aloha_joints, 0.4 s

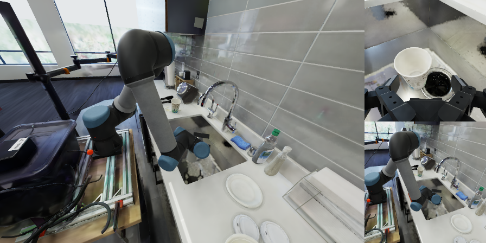R joints -225 -51 120 -138 -41 -115, 542 -86 -29, 36 70 -62, 88 -47 -1, 85. Camera 201 -607 565, 31 77 -56, 94 -34 5
[-3.919, -0.888, 2.089, -2.413, -0.720, -2.015, 1.00]

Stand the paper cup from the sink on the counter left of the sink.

[-3.941, -0.872, 2.123, -2.353, -0.700, -2.156, 1.00]
